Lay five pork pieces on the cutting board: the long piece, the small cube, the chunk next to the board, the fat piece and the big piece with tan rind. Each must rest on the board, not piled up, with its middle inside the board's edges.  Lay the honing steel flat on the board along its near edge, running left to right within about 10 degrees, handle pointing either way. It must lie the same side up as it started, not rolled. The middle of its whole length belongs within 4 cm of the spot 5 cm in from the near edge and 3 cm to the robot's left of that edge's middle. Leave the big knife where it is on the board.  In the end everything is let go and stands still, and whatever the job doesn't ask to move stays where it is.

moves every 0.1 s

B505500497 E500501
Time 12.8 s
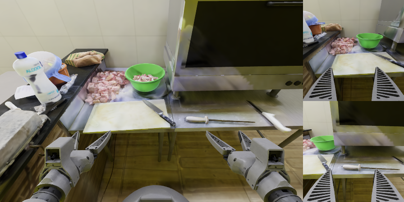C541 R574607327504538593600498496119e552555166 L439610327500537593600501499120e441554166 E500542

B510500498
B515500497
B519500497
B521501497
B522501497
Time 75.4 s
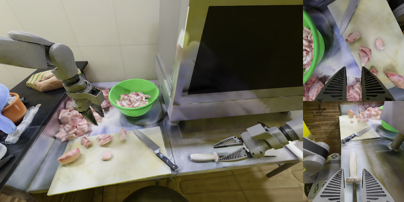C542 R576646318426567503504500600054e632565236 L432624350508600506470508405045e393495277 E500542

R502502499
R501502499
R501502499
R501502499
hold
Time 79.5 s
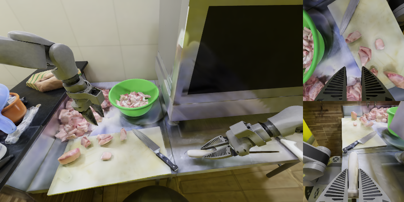C542 R558642316427568499499501600030e633563237 L432624350508600506470508405045e393495277 E500542

R467497496501499501490
R462497496
R476499497
R477499497e494514500
R470500496500498499490e492518501
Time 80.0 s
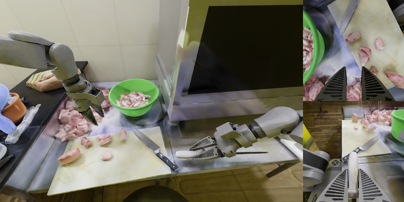C542 R543642314427568498498501600030e631567236 L432624350508600506470508405045e393495277 E500542

R461497494
R476495500
R477497500
R470499497e492515505
R463497496501498500490e489520507
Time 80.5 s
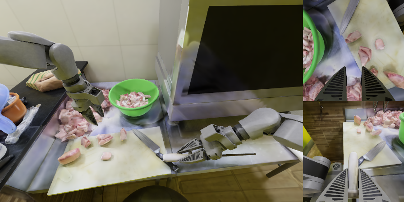C542 R528641310427568496497502600030e628573238 L432624350508600506470508405045e393495277 E500542

R474496500
R475495502
R469497499
R462496497501499500490
R476495502
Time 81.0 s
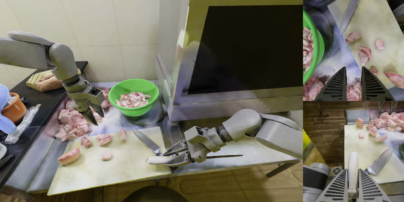C542 R514641308427568495495502600030e624580242 L432624350508600506470508405045e393495277 E500542

R475495503502499501490
R469498499
R462495497502498500490
R475495502
R474494503
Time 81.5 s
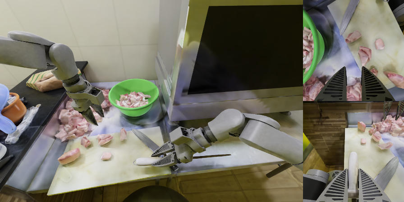C542 R500640306427568495493501600030e617587247 L432624350508600506470508405045e393495277 E500542

R468498499
R461496497501499501490
R475495501
R474495502
R468498499501499500490
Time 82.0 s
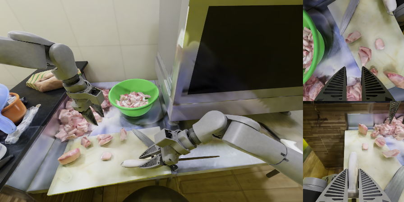C542 R486640303427568494493501600030e609593253 L432624350508600506470508405045e393495277 E500542

R461495497
R474495502
R474496501502499500490
R468499499
R462497498501498501490
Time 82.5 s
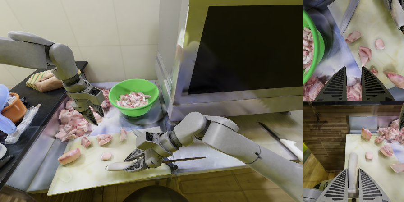C542 R471640300427568492491501600030e597599259 L432624350508600506470508405045e393495277 E500542

R475497502
R475497502
R468500500
R461498496501499500490
R474497500
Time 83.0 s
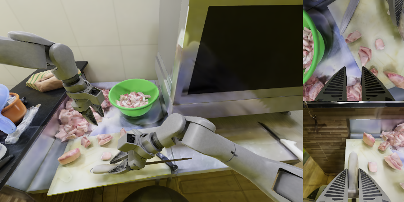C542 R457640298427567491489501599030e585602264 L432624350508600506470508405045e393495277 E500542

R474497501
R469500500501499500490
R461499496
R474498500
R474498499502499500490
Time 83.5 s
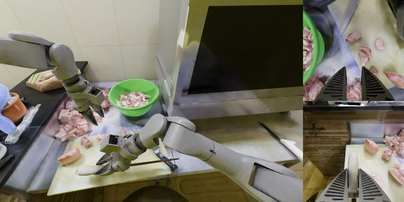C542 R443640297427567490488501599030e574603267 L432624350508600506470508405045e393495277 E500542

R469500499
R461498496501498500490
R474498499
R474500499
R468504499
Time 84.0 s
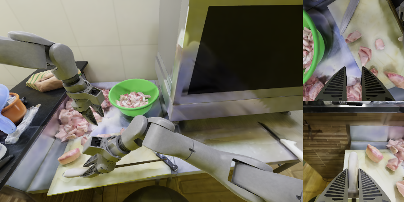C542 R429641295427568489487501599030e562603269 L432624350508600506470508405045e393495277 E500542

R465503496501498500490
R471511499
R476521501
R483527501e489503488
R488527499e492503488
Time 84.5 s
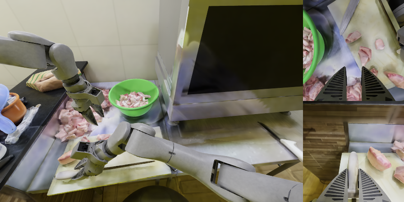C542 R418648295427568490486500599030e553602268 L432624350508600506470508405045e393495277 E500542

R493516496
R497506497
R498501499501500500525
R499501499501500500525
R499501499501500500523
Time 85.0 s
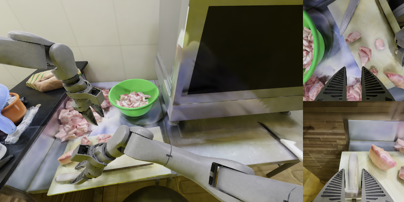C542 R417652294427568489486501599050e552603266 L432624350508600506470508405045e393495277 E500542

hold
hold
hold
hold
R503486500
R506472501
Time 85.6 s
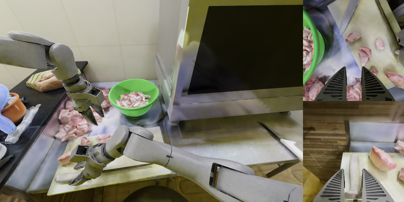C542 R416651293427568489486500599052e552603266 L432624350508600506470508405045e393495277 E500542

R511461504
R512455507
R512453505
R512453505
R507471504
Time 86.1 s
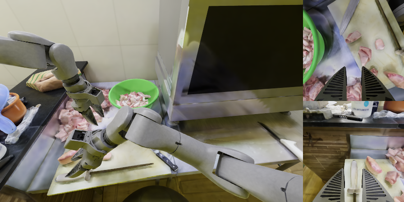C542 R422629295427568490486500599052e552599273 L432624350508600506470508405045e393495277 E500542

R503489503
R502498501
R501498500
R501498501
R501498501
R501498501
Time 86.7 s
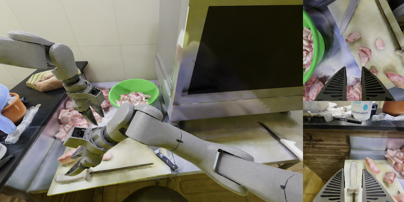C542 R422628295427568490486500599052e552599275 L432624350508600506470508405045e393495277 E500542

hold
hold
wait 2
R502500499 L497485501501503503460
R504500498 L493471502502506507460
R504501498 L494473505503506506476
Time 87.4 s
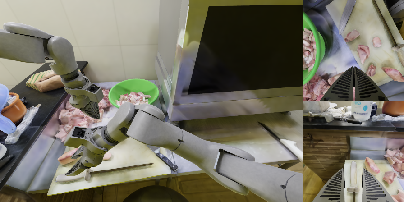C542 R423627295427568490486499599052e552599275 L431618350504600506465507406000e394491275 E500542

R505501497 L494472505504505506500
R505501495 L492467503504506508500
R506501495 L492461505504507509500e512472490
R507501495499501500500 L491461506504507509500e514470489
R507502495 L492459506504508509500
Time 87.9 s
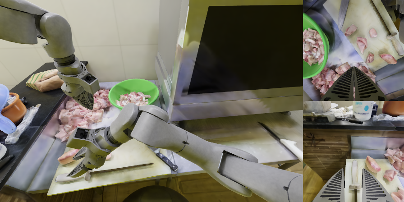C542 R426627293427568490486500599052e554600274 L428602352491599512455506411000e398481271 E500542

R507502494 L492461505504508508500
R508502495500502500500 L491462505504508508500
R508501495 L490462505504507509500e516472484
R508501496 L490462506504507509500e519470484
R508501498 L491460507505508509500
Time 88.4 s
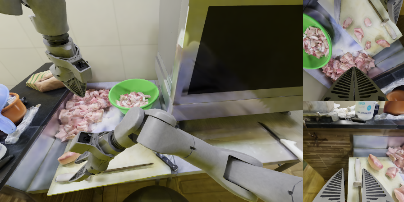C542 R429626290427568490487500599052e557601272 L424584354479596519443504418000e404470264 E500542

R508502498 L490460506505508508500
R508502498500502500500 L488462506504508509500e516479481
R508502497 L488463507504507509500e520477482
R508501497 L488461509504507509500
R508501497501502500500 L488462508504507508500
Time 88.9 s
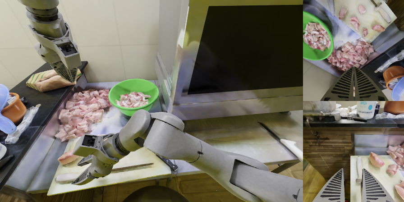C542 R433626288427567491488500599052e560603269 L419567356469591528433499426000e411462256 E500542

R508501498 L486462508504508509500
R509502496 L486462508505508509500e517484480
R509502496500502499500 L486463508504507509500e520483480
R508502497e499509475 L486460509504507509500
R508502494e493510469 L487463509504507508500
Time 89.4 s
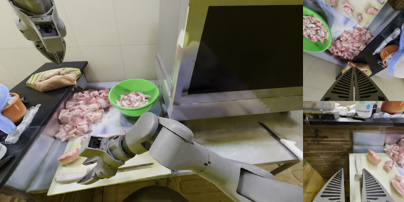C542 R438626289427568495491498600052e562605264 L412549360460584538424493435000e416456249 E500542

R506501487 L487467507504507508500
R503501487 L490477504503504505500e511492487
R502501493499501500500 L492481503502503504500e513492489
R503502495 L493480504502503504500
R502502492e503502493 L494483504502503504500
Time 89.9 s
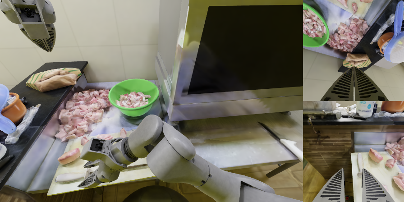C542 R440626286427568494492500600052e560607257 L408539362456579544420488441000e419454244 E500542

R502502494 L494486504502503503500
R502502496 L495488503502503503500
R501502496 L496490502502502502500
R501502496 L497492502
R501502496 L498494502501501501500e505497497
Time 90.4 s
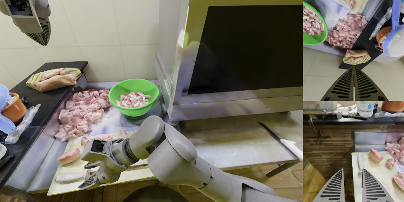C542 R440626285427568494492500600052e561607256 L407535363455576547419487443000e419454241 E500542

R501502496 L498494502501501502500e505497497
R501502497 L497493501
R502501498 L497493502501502502500
R501501498 L498494502
R501501498 L499497501
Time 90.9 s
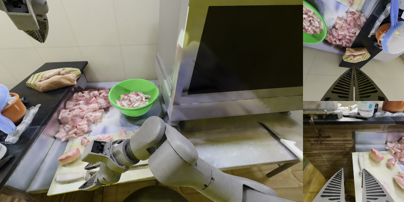C542 R441626285427568494492500600052e561607255 L406532363454575548418485444000e420453241 E500542

R500501498
R500501498
hold
hold
hold
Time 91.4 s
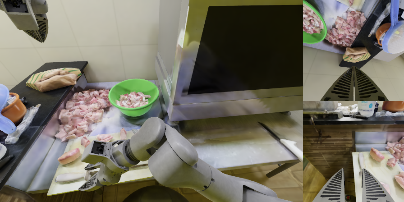C542 R441626284427568494492500600052e561607255 L406532364454574548418485444000e420453240 E500542

hold
B501499506
B501499511
B501499517
B501499518
B501499520
B501499520
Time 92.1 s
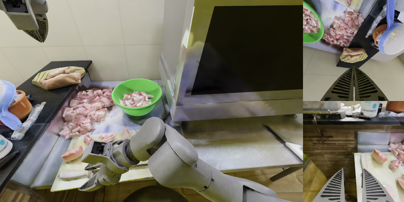C542 R441626284427568494491500600052e561607255 L405532363454574548418485444000e420453240 E500542

B501499520
B501499520
B501499520
B501499520
B501499520
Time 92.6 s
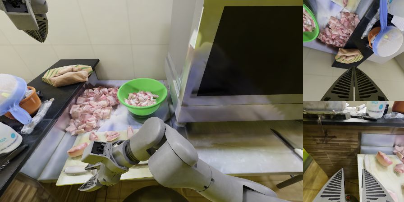C541 R440623284427568495493500600052e560604254 L405529364454574549418485445000e419450241 E500542

B501499520
B501499520
B501499520
B501499520
B501499520
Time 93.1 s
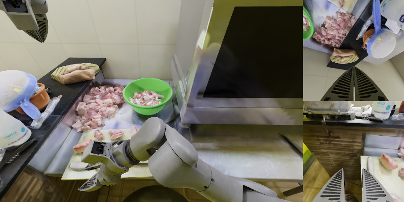C541 R440623284427568495493500600052e560604254 L405529364454574549418485445000e419450241 E500542

B501499520
B501499520
B501499520
B501499520
B501499520
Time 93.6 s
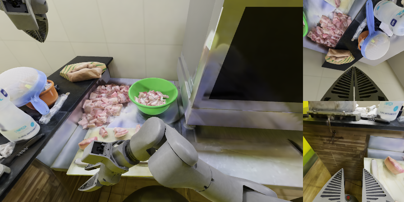C541 R440623284427568494492500600052e560604254 L404529364454574549418485445000e419450240 E500542

B501499520
B501499520
B501499520
B501499520
B501499520
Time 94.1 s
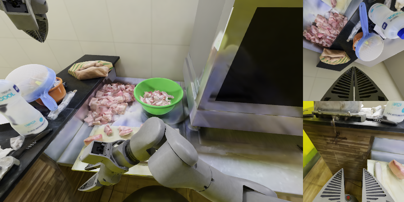C542 R440623285427568495493500600052e560604255 L405529365454574549418485445000e419450242 E500542

B501499520
B501499520
B501499520
B501499520
B501499520
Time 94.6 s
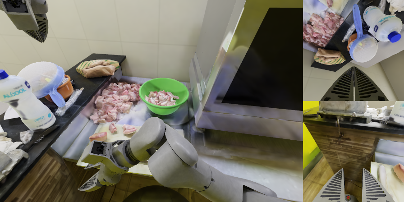C542 R440623285427568495493500600052e560604255 L405529365454574549418485445000e419450242 E500542

B501499520
B501499520
B501499520
B501499520
B501499520
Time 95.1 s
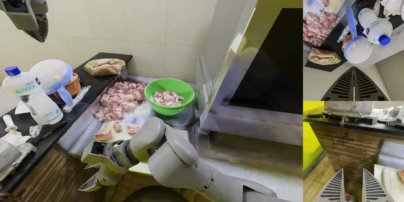C541 R438623286427568495493500600052e558604255 L404529366454574549417485445000e417450242 E500542

B501499520
B501499520
B501499520
B501499520
B501499520
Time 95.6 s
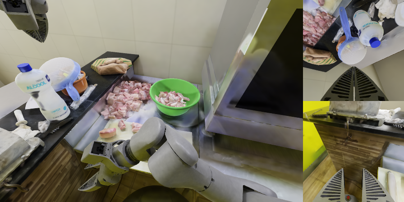C541 R439623286427568495494500600052e558604255 L405529366455574549417485446000e417450243 E500542

B501499520
B501499520
B501499520
B501499520
B501499520
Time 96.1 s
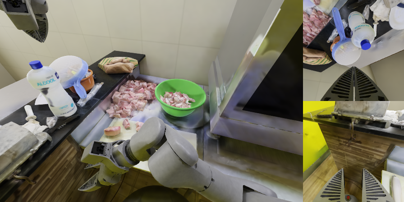C542 R437626284427568495494500600052e557607253 L403532364455574549417485446000e416453241 E500542

B501499520
B501499520
B501499520
B501499520
B501499520
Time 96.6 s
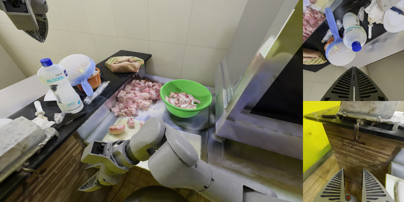C542 R437626284427568495493500600052e557607253 L403532364454574549418485445000e416453240 E500542

B501499520
B501499520
B501499520
B501499520
B501499520
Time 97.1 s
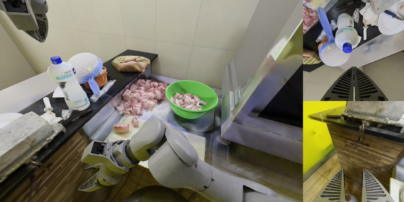C542 R440624285427568495493500600052e560605254 L406530365454574549418485445000e419451241 E500542

B501499520
B501499519
B501499520
B501499520
B501499520
